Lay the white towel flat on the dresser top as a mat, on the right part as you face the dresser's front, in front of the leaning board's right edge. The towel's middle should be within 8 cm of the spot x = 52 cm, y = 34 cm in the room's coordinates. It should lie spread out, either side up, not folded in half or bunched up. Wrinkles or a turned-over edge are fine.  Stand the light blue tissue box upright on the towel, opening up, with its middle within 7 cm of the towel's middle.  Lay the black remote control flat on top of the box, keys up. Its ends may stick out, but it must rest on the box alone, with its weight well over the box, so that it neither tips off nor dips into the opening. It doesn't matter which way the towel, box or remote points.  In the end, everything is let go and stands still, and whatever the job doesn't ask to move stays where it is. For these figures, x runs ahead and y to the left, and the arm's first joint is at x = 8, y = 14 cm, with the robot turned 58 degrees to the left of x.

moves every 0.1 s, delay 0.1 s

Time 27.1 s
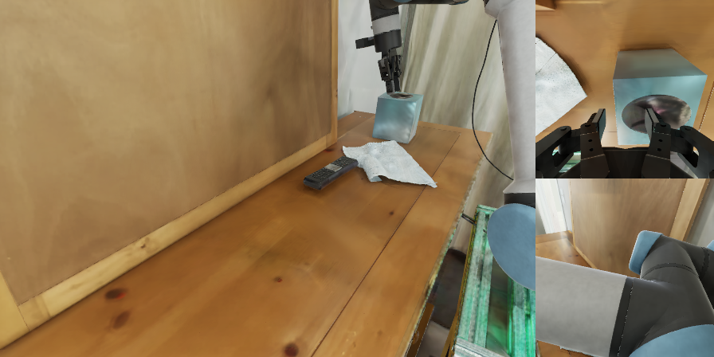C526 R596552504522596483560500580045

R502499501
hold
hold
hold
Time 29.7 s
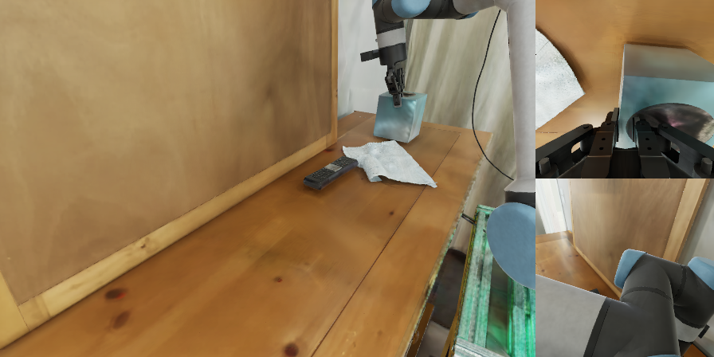C526 R599560498522596484557501582013

R498485498
R497484498
R496485498
R496485497
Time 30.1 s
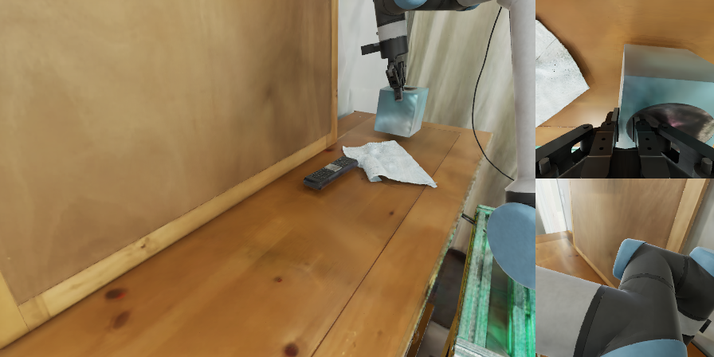C526 R599554497522596483557501582013

R497490499
R498494500
R499497501
R499498500
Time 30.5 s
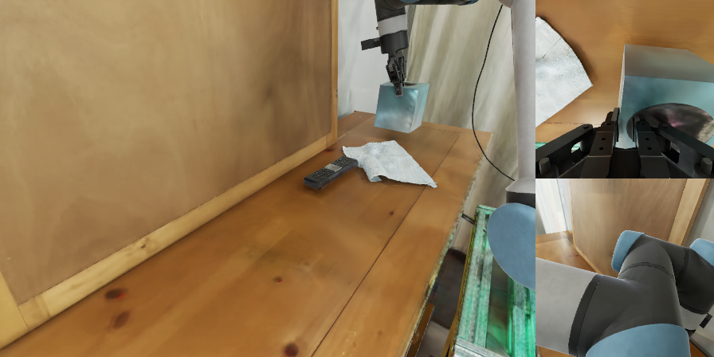C526 R598552497522596484557501582013

R499498500
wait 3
R496498495500497500490
R487495479500491500490
R476491457501482500490
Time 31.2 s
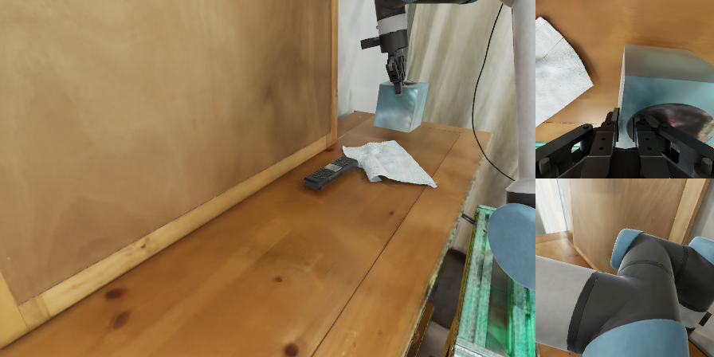C526 R597551496523596484555501583013

R468490436501474500490
R466491422500469500490
R470495414500467500490
R476500413500468500490
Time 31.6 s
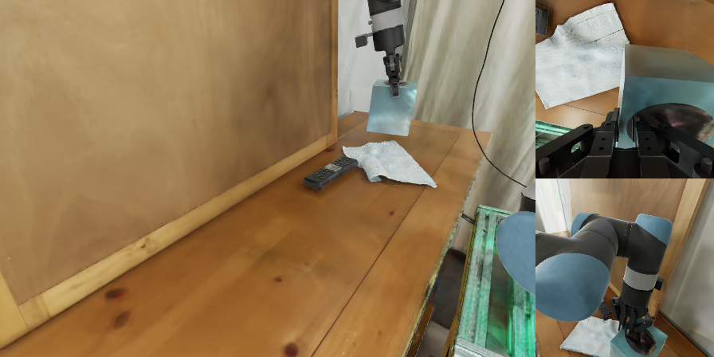C526 R584547468526596494520500598013

R483505420500470500490
R490508436500476499490
R495507459500484499490
R499504482500494499490
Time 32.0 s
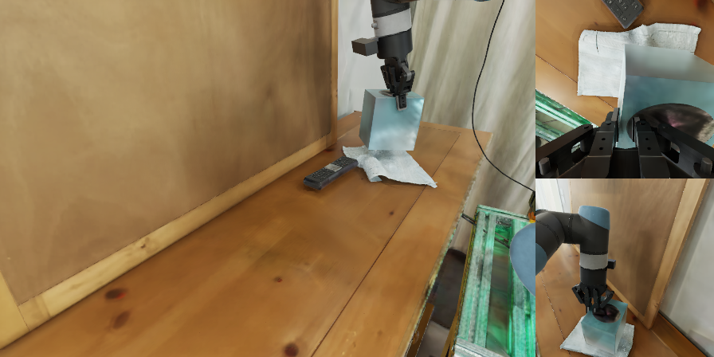C526 R579549444527596503488500599013

R500502496
R501502499
R501502500
R501502500
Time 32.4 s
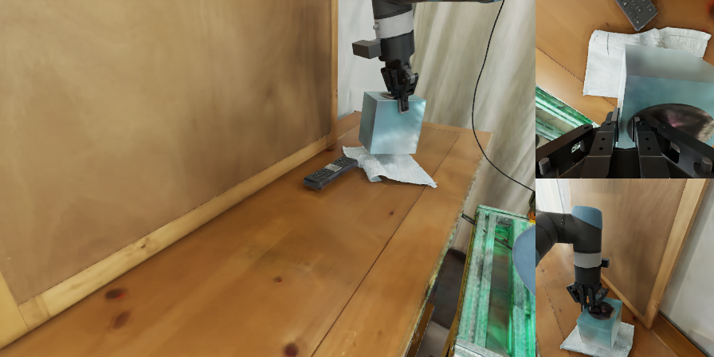C526 R579549443527596503487500599013

R501502500
R501502500
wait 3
R500506500
R500510500
R500512500
R500510500
R500509500
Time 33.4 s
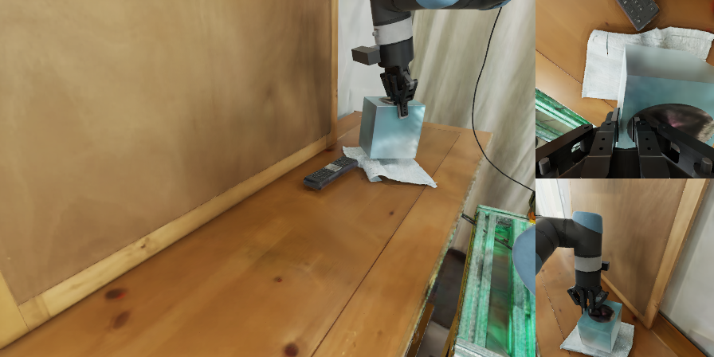C526 R579553443527596503487500599013

R500509500
R500506500500500500530
R500502500500500500530
R500500500500500500530
